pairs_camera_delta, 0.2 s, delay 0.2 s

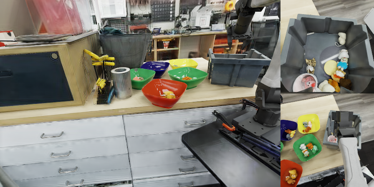R 542 -253 766, 33 38 86, 93 3 -37, 58. Camera 386, -6 -88 -48

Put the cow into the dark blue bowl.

position x=+62 y=+47 z=+26 rotation rx=-7.1 ry=+11.8 rz=+5.3 grip=-4
